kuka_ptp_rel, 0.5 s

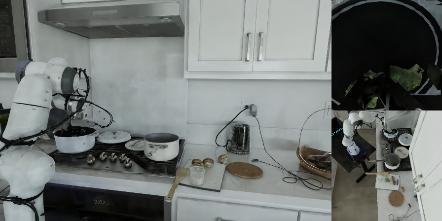R joints 33 19 31 -109 6 123 -42, 242 559 76, -23 8 -97, -96 -18 21, 58. Camera 37 -803 498, 55 82 -16, 83 -55 1

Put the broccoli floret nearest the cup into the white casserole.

PTP_REL {A1 -2.36, A2 -3.98, A3 0.30, A4 6.33, A5 1.47, A6 -10.29, A7 -1.25}
GRIP(57.6)
